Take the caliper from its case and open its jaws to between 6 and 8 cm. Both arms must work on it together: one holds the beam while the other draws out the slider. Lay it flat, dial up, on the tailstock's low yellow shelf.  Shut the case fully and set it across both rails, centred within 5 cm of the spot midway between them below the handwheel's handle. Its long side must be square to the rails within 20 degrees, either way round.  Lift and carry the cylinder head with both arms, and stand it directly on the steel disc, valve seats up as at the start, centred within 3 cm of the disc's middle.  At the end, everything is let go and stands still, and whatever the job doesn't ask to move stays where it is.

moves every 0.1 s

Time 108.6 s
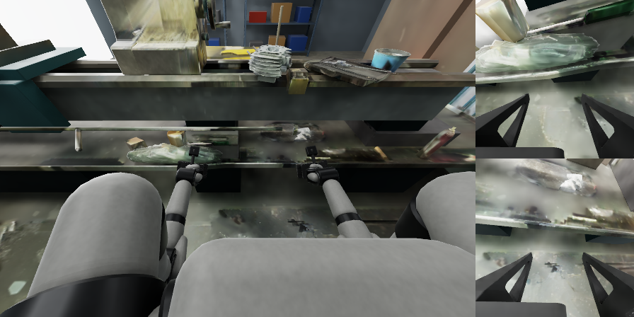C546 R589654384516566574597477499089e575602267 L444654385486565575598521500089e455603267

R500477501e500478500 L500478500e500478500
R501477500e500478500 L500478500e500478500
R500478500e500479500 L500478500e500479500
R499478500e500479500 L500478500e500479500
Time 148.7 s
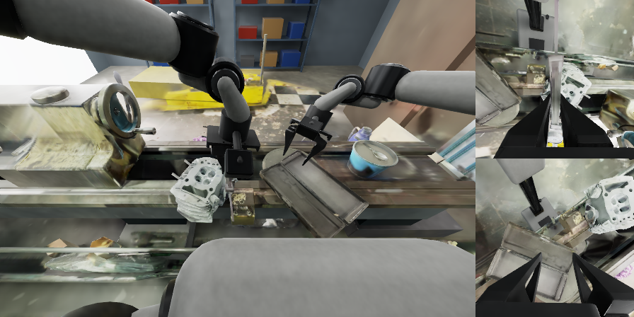C546 R538580326467588466417490555052e609516275 L491572310482597486403480487014e438487266

R503508491508488498495 L475509487503481504490
R502506492509488498500 L472510488503481504490
R501506490508489498500 L469510490502482503490
R504507491506490498500 L469509493501483502490
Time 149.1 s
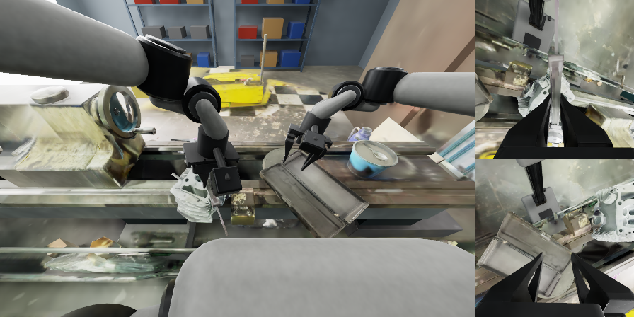C546 R537582324474593473409486539049e609515274 L480577304481596482411475462014e434487256

R504506493504493499500 L476506497501487502490
R503505493504493499500 L475505498501488501490
R504506493504492498500 L469506498501487502490
R504506492504492498500 L465507498500486502490
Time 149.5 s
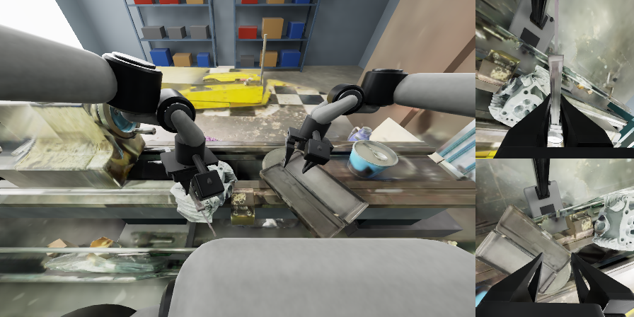C546 R538583322478595477405484527049e609515273 L469581302483596478419473448014e430489250

R503505493504493498495 L466505502500487501490
R503504493504492498495 L463503505500487501490
R504504493504492498500 L460504503499487502490
R504503495502495499500 L473503501499492502490
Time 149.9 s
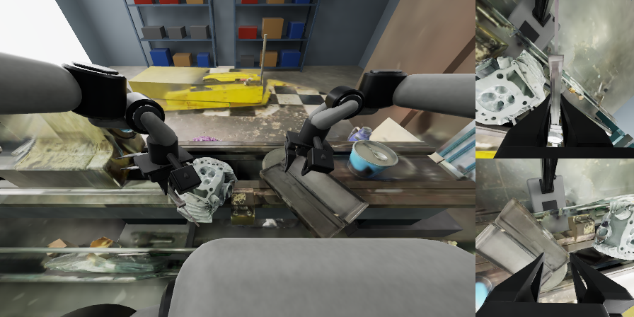C546 R537584320482596480403485516044e609515273 L456583304486596475430473434014e427492245

R504503496502495499500 L475502502499492501490
R504504496503493498500 L469501505499490500490
R503503494503492498500 L460501506499488501490
R502503495502494499500 L472501502498492501490e492507496
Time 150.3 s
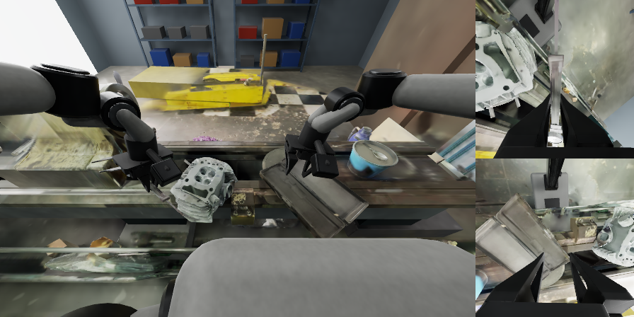C546 R538585318485597483401486507044e609515273 L444584307488596473439472426014e426494244

R502503496502494499500 L475501503498493500490e493507498
R503503496503493499500 L470500507500491499490
R502502495503491499500 L462499509501488500490
R503501496502494499500 L474498507501492500490
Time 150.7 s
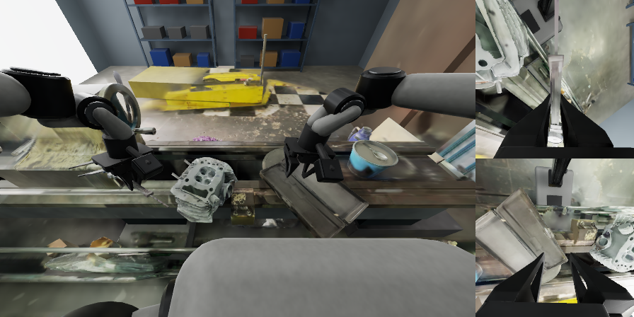C546 R538585317487598487401486496044e609515273 L432585309492596472448472419014e423496244

R503502497502495499500 L477497508501494500490
R503502496503493499500 L472496511501492499490
R504503496503491499500 L463496514502489499490
R504503496501494499500 L476497509502493500490
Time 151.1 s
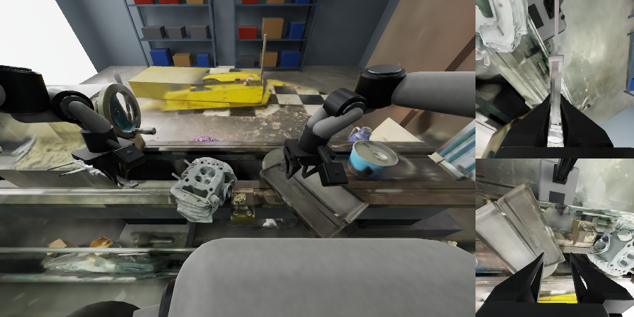C546 R538585317489599490402487486044e609515273 L420584313495596473458473414014e423497246

R503503496501495498494 L479498509503494499490
R503502496502493498494 L473497512504493499490
R503502496503491498500 L464496516505490499490
R503502497502494499500 L478498510503494499490
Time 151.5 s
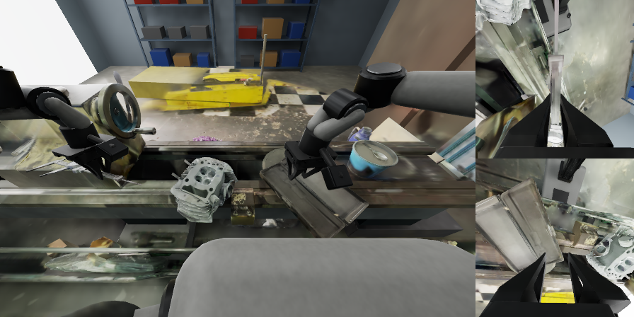C546 R539585316491599494403490477038e609515273 L409583316498597476467477409014e422498248

R503502496501494499500 L479498511505494499490
R503502497501492498500 L474497515507494499490
R503501497502491498500 L464496517508491500490
R502502497501494498500 L476498510505494500490
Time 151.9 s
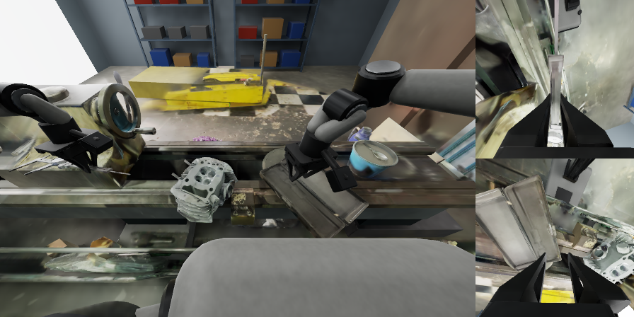C546 R539585316493600496406492467038e609516274 L398583321501599483475484404014e421500251

R502502496501494498500 L478500509506494499490
R502502496501491497500 L473500513510494499490
R502501496501490497500 L463499514512491500490
R502501498501494498500 L477500507507495500490
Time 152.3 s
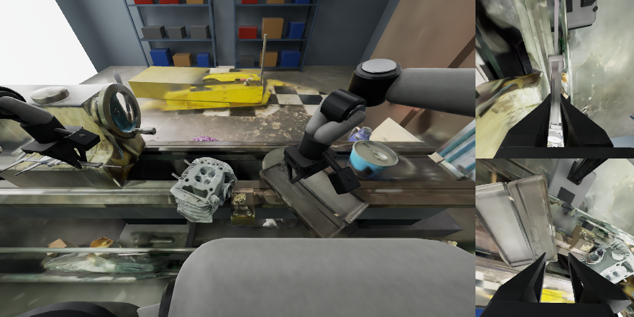C546 R539585315495600498410494458038e609516275 L388583326503600495483495401014e420502254

R504501499502493497500 L476503505508495501490
R504501497502490496500 L471504509512495500490
R502501497501491496500 L469503507512494500490
R503501498500495497500 L468507502512494501490
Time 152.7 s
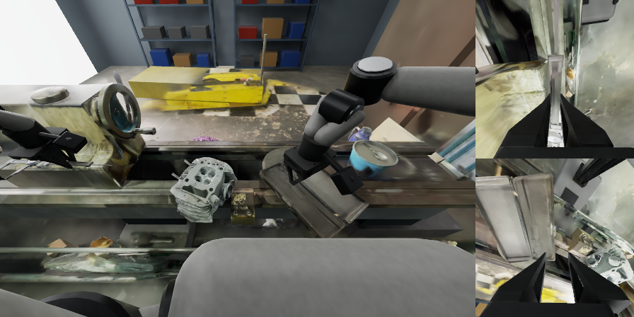C546 R539585314497600499414497448038e608516276 L378586329503599510490510401014e419504255

R503501499500498498500 L472508503513496501490
R504501500 L474506503512496501490
R504501500 L483502501507497500490
R505502500 L486501501506498500490
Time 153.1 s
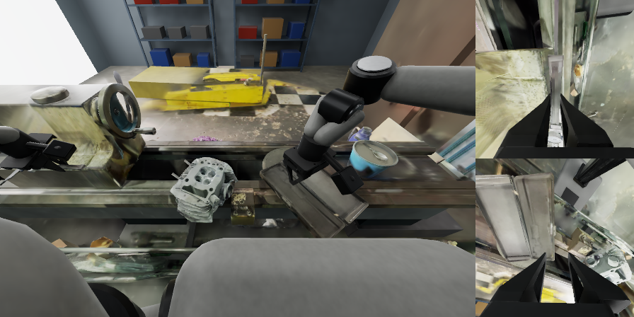C546 R539585314498600500415498448038e608516276 L370589329502598522494522403014e418507257

R504501500 L487501503508499500490
R502501499 L486503501507498500490
L487502499506498500490
L489500501506498501490
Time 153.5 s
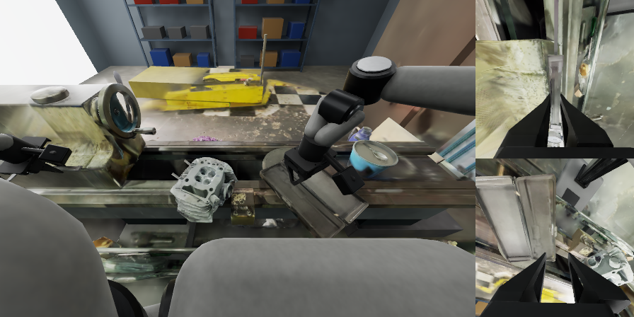C546 R539585314499600500415499447038e608516276 L366591330502595530495530405014e417509258

L490499501505499501490
L490499501504499500490
L489499501504498500490
L492499502505499500490
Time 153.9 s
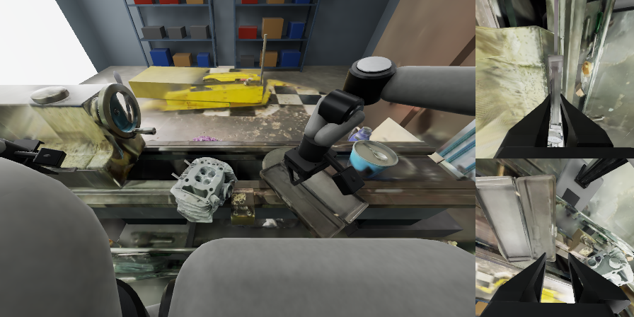C546 R540585314499600500415499447038e608516276 L362592329501594534497534406014e416511259

L496498502503500500490
L497496502
L498495503
L499496502
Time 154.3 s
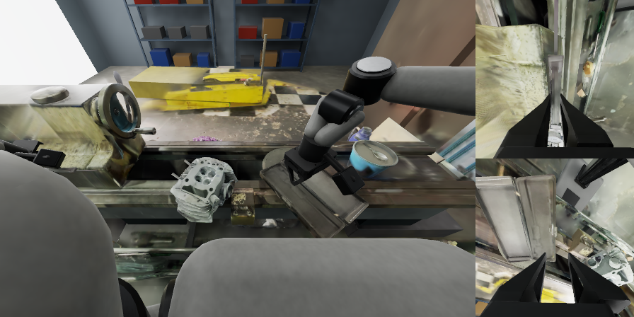C546 R540585314499600500415499447038e608516276 L362592329501594535497535406014e416511259

L499496502
L499496502
L499496502
L499496502
L499497501
L499498500
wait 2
L503500512501499501490
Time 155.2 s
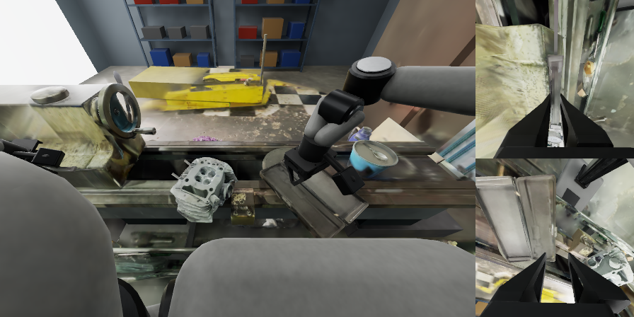C546 R540585314499600500415499447038e608516276 L362592330500593536497536407014e416511260

L506502523
L509503528
L510504524499501500490
L505506515
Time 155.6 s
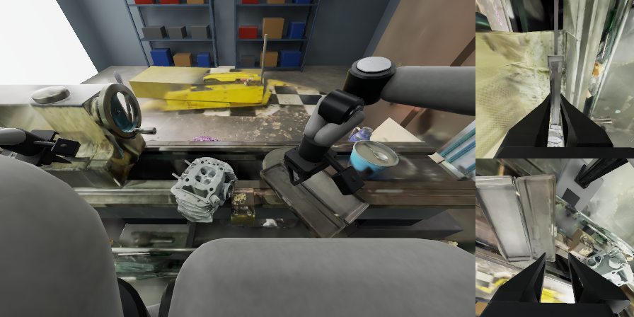C546 R540585314499600500415499447038e608516276 L365592340500593537495537407014e417513265

L501505506
L500504505
L501504505
L501503507499499501490
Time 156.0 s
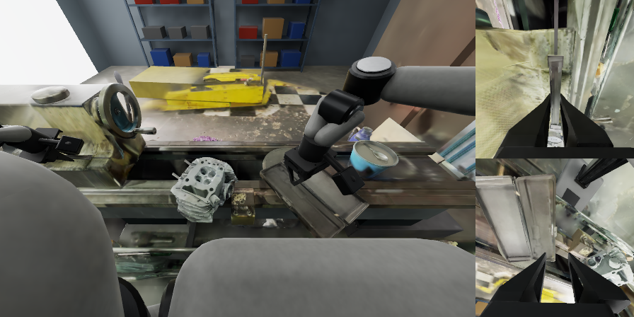C546 R540585314499600500415499447038e608516276 L365592343498593537496537407014e418514267

L503504507
L503503506
L501502505
L501503505
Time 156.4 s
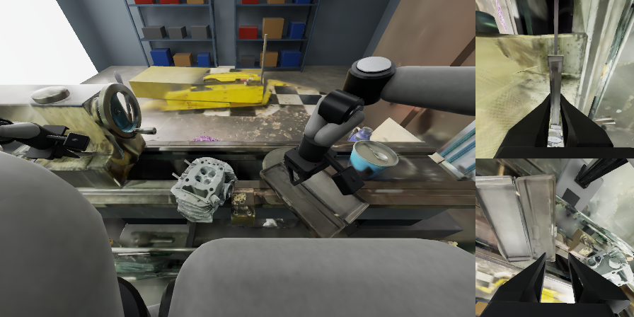C546 R540585314499600500415499447038e608516276 L366592346498593537496537407014e418514269

L500504502
L499504499
L499504498
L500503498
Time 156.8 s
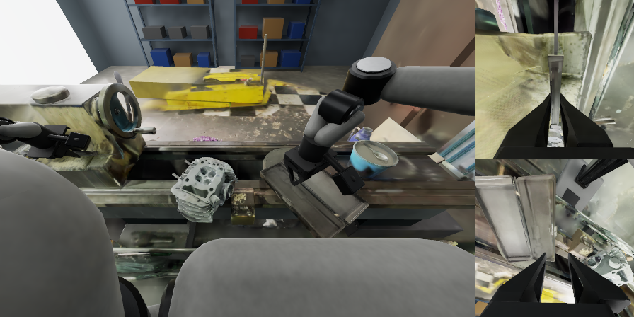C546 R540585314499600500415499447038e608516276 L366592347498593537496537407014e419515270

L500502498
L500503498
L500502498
hold
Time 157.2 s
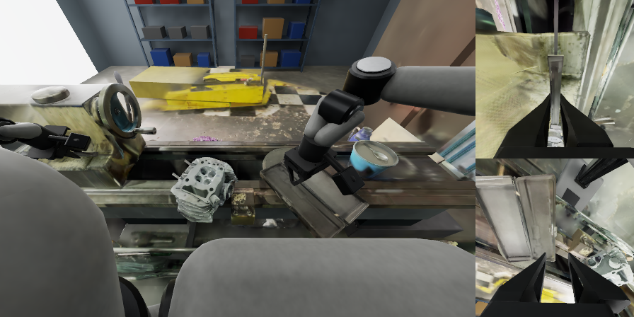C546 R540585314499600500415499447038e608516276 L366593347498593536496536407014e418515270

hold
hold
L501504501
L501506501
L500506502
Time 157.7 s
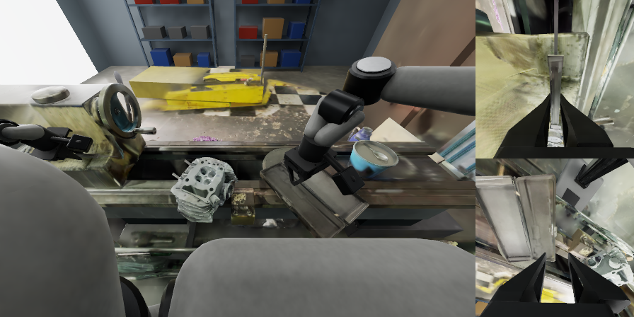C546 R540585314499600500415499447038e608516276 L367595347498594535496535406014e419515270

L499505502
L498504503
L499504503
L499502503502500500514
